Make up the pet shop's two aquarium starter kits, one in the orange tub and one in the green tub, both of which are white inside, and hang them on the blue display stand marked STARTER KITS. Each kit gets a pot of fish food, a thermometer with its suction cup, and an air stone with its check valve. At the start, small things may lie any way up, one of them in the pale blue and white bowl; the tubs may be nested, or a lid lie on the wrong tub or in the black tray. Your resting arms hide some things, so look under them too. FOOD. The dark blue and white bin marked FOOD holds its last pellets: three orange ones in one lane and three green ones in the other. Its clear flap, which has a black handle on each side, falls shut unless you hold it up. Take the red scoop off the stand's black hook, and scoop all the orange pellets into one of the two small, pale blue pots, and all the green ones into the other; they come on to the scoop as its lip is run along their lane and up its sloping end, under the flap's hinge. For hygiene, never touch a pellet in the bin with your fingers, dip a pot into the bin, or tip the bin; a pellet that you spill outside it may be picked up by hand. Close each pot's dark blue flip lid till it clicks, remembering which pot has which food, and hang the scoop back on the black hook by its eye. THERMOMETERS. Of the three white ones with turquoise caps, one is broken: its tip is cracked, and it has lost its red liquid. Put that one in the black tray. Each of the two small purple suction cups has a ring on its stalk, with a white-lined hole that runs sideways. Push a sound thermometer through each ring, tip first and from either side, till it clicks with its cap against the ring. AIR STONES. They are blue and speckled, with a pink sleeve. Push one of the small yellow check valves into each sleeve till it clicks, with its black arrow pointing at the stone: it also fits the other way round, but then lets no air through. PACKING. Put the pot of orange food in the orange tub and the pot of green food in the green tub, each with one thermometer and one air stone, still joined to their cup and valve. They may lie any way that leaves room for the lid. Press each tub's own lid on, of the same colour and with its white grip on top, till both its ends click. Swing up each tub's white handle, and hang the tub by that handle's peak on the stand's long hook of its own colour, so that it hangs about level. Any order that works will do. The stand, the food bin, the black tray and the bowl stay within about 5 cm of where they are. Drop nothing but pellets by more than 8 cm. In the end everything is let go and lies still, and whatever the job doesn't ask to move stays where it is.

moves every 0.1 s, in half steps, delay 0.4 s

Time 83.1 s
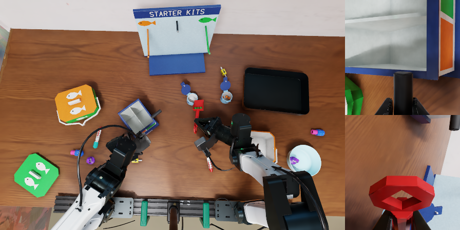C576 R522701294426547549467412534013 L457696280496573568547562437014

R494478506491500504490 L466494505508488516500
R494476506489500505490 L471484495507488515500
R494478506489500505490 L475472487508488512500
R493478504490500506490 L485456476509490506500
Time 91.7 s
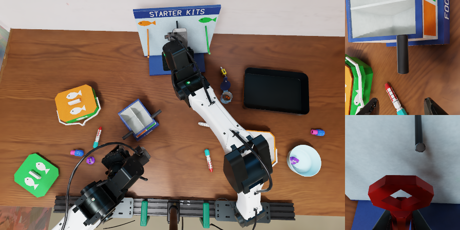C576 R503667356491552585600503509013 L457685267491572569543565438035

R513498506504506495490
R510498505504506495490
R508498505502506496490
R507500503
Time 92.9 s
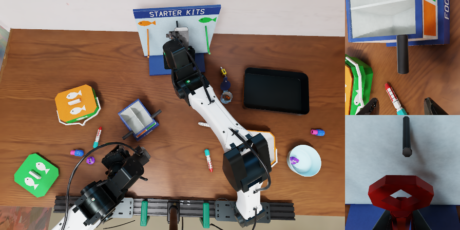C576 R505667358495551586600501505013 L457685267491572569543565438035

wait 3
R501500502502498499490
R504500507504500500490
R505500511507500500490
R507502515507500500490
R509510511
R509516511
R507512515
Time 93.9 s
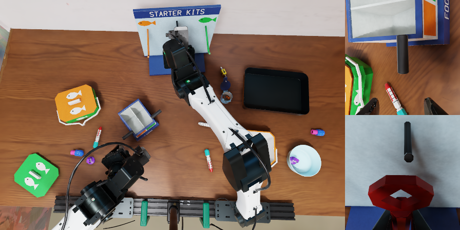C576 R504666358495550587600500506013 L457685267491572569543565438035

R504504517
R504498517
R504496517
R504500517
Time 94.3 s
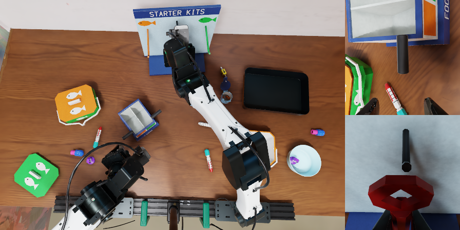C576 R505666360495547588600500506013 L457685267491572569543565438035

R502504518
R501508516
R500510514
R500510512
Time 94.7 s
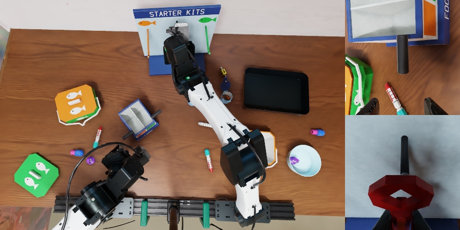C576 R505666363495546588600500505013 L457685267491572569543565438035

R501512513
R500512514
R498512515
R498510515
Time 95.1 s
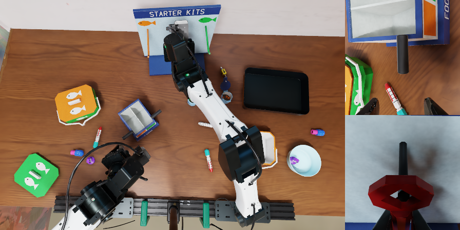C576 R505666365496546589600500505013 L457685267491572569543565438035

R499508513
R500506512
R499508510
R498508508
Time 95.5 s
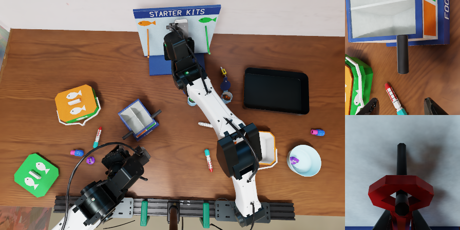C576 R505668368496546589600500504013 L457685267491572569543565438035

R498506504
R498504501
hold
hold
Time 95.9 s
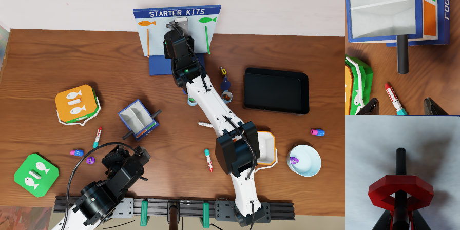C576 R505669370496546589600500504013 L457685267491572569543565438035

R498502501499498503523 L479490516492500498494
R500500500498498501523 L458480534483502499494
R500502500498498501517 L465480534483508499500
L474484533478520500500
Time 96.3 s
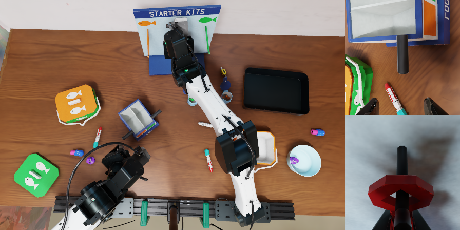C576 R505669370496547588600500505013 L457685267491572569543565438035

L471492536471524499500
L464488544470524498500
R500496486 L465488546469528496500
R502494473 L464494544468528494500
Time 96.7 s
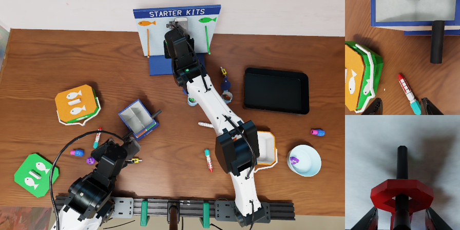C576 R505670370495547588600500506034 L449681273486575565549562439030

R501492461 L462492548471528495500
R501478461 L478496536480524494500
R501448454508502505500 L476498537480522494500
R500434441510502505500 L467500540475520495500
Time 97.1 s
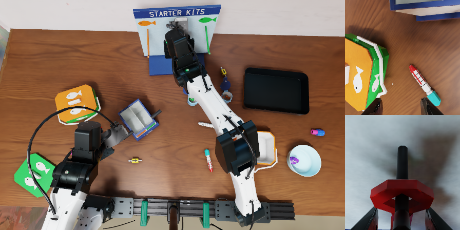C576 R505670370495547588600500506034 L440679280487583553548552430030

R500436429509502503500 L454500551474516493500
R498446430506500501500 L451504550472516494500
R500460433503498501500 L450504551474516493500
R506468439502498499500 L449506554475516495500
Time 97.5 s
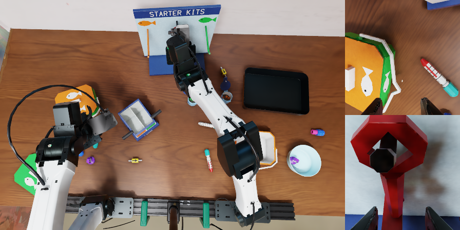C576 R507674365495551586600499506034 L431677289492591540544539419030

R506472451 L464508540482514495500
R506478451499492498500 L464512540481514496500
R511486448496484493500 L459514540477512493500
R514492444492478491500 L449518550475510495500
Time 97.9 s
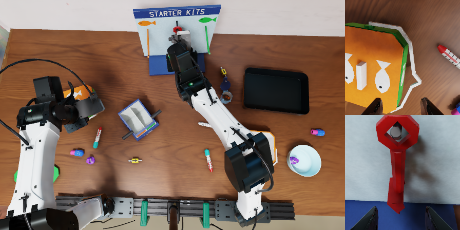C576 R507670356494551586600498508034 L420677298494597525541525412030

R519500438487470487500 L445526547473510496500
R529508434486466485500 L441528549473510496500
R527504445490470488500 L454524536480508499500
R525508439487466487500 L473520517488506500500
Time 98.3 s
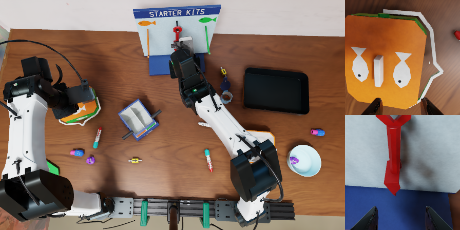C576 R509671351493553585599497510034 L413677305496599515538516409030

R524514430482460483500 L493512500493506500500
R533520422481456481500 L500506496494504499500
R533518422481454481500 L500510493494504499500
R531518423482454483500 L500512493494502499500
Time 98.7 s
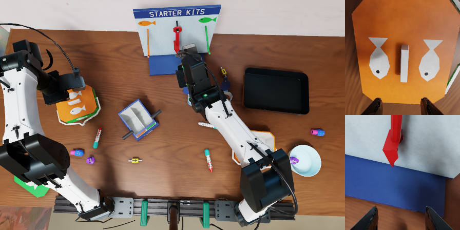C576 R513674344486561578597492524034 L404680315499600502536503407030

R525518424484454482500 L500512493493502497500
R527520423482452483500 L500512493493502497500
R529524422482452483500 L500510496
R530524421482450483500 L499504498
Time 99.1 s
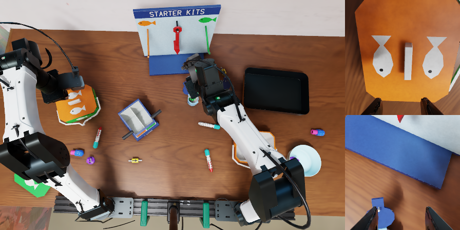C576 R520680332479574564589487545034 L403680315498600502534503406030

R532524420482450483500
R532522420484450482500
R533522422485450484500
R533524422485450484500
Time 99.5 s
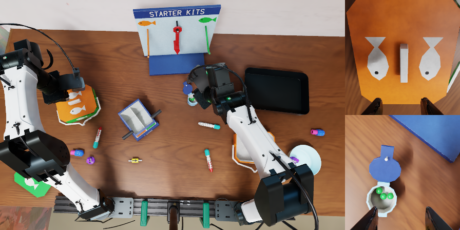C576 R526686322475585547576487564034 L403682315499600499533500406030

R532524425483452485500
R521514444491462489500
R518514450492466491500
R520516449490470492500
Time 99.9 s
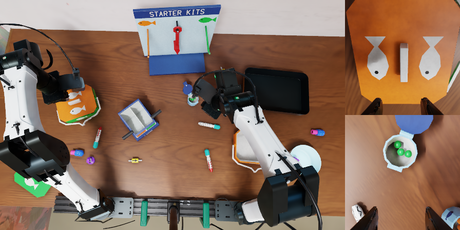C576 R532692310475593528558491581034 L403682315499600499533500406030

R520518447487472491500
R517518453490476492500
R516516459491480494500
R516516461491484494500
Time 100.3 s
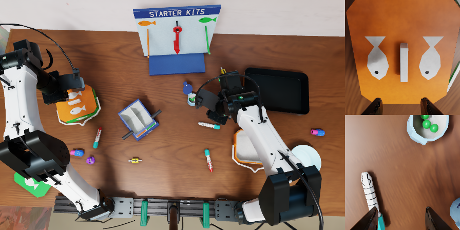C576 R536695303478596517542494590034 L403682315499600499533500406030

R515516464491486494500
R515516464493488493500
R517518463490488492500
R518518462490490492500
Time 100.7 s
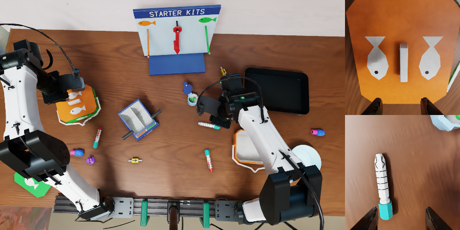C576 R538697298479597510532497595034 L403682315499600499533500406030

R516516469493492493500
R512516474494494494500
R510512475494496494500
R508512476494498494500
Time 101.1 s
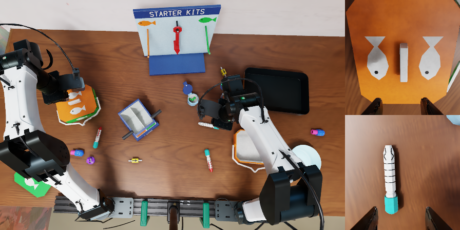C576 R540698296480598507526499596034 L403682315499600499533500406030

R508512476494498494500
R508512476495498496500
R505508482
R502500489
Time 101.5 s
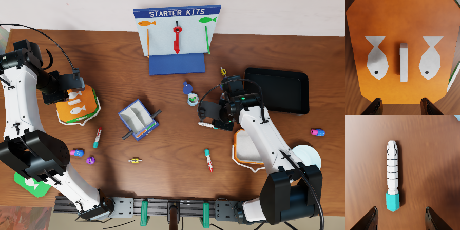C576 R540698295481598506524499597034 L403682315499600499533500406030

R501494497
R499494498
R498494501
R498494501
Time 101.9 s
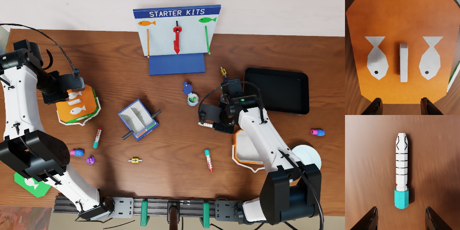C576 R541701292483599502523502597034 L403682315499600499533500406030

R498496501
hold
hold
hold
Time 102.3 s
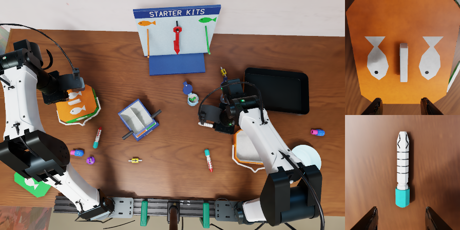C576 R542700292483599503523501597034 L403682315499600499533500406030

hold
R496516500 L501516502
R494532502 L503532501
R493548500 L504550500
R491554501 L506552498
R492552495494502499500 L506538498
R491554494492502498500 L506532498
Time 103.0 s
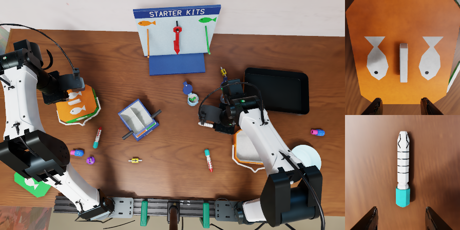C576 R542701292483599503523501597034 L403683315499600499533500406030

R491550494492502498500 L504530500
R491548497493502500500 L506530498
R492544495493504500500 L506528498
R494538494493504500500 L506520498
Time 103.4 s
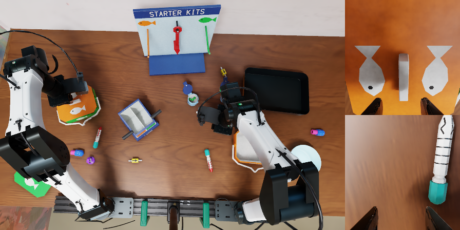C576 R541706292483598506523498597034 L403690315499600499533499406030

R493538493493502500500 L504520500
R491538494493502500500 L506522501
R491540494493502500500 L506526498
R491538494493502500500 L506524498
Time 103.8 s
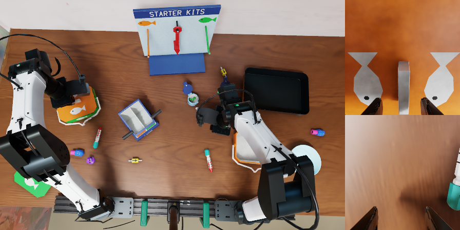C576 R541710293483598505523499597034 L403694314499600499533499406030

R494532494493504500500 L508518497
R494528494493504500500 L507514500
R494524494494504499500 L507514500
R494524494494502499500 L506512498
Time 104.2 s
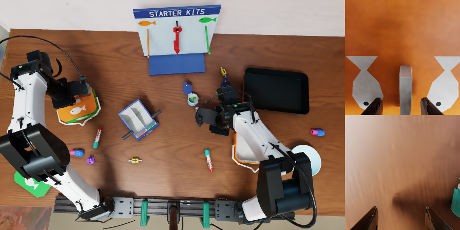C576 R540712293483598505522499597034 L403696315499600499533500406030

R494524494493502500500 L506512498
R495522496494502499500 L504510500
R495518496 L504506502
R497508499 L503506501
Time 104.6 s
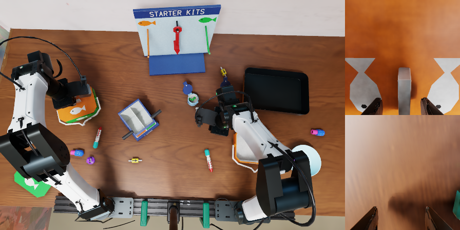C576 R540713293483598505523499597034 L403696315499600499533500406030

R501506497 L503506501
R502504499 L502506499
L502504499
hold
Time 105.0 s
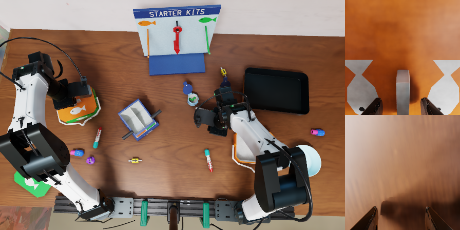C576 R539715292483599503523501597034 L403697314499600499533500406030

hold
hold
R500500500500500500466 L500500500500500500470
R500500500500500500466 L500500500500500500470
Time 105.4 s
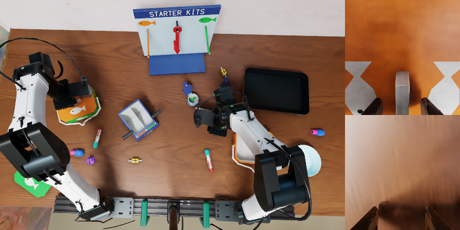C576 R539716292483599503524501597034 L403698314499600499533499406030

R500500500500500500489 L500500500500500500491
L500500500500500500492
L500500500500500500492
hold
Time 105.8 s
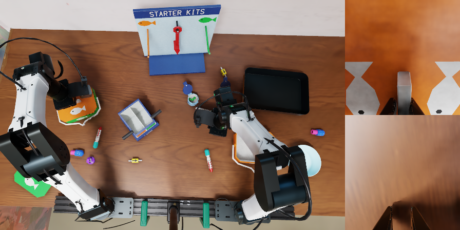C576 R539716292483599503524501597012 L403698314499600499534499406009

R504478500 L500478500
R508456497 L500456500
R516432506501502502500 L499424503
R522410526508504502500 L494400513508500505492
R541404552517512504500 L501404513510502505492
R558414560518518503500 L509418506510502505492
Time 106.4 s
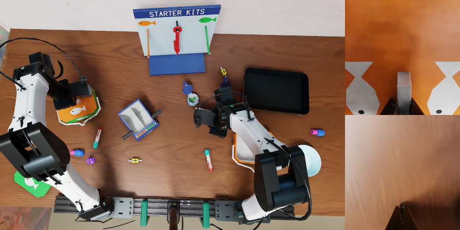C576 R540716291484599501524503597000 L403697313500600497534498406009

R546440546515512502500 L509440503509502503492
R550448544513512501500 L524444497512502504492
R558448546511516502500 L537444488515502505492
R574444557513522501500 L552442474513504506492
